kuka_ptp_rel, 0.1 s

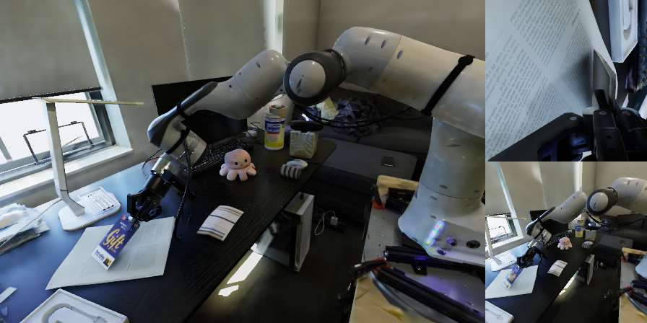R joints 9 69 10 -63 62 124 -26, 712 377 62, -3 84 -53, 5 53 84, 2. Camera 152 619 502, 50 -75 -43, -84 -53 -5

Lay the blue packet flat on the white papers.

PTP_REL {A1 0.00, A2 0.71, A3 0.07, A4 0.62, A5 -0.03, A6 0.04, A7 -0.19}
GRIP(12.8)
